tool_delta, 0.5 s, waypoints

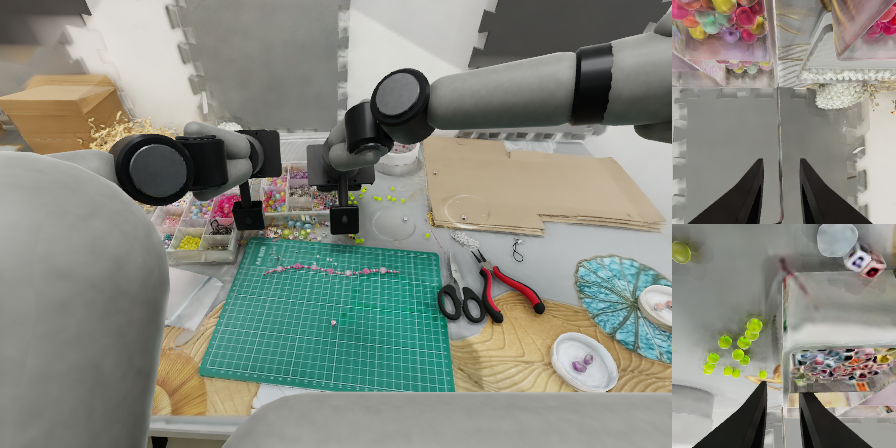R 5 374 464, -4 85 52, -100 -1 -7, 20. L -134 311 469, -7 50 86, -100 -1 -7, 22. Base. Camera 404, 0 72 70, 100 -1 0

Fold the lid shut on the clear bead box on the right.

R501479468500500499520 L513496495501505500502 B500500500
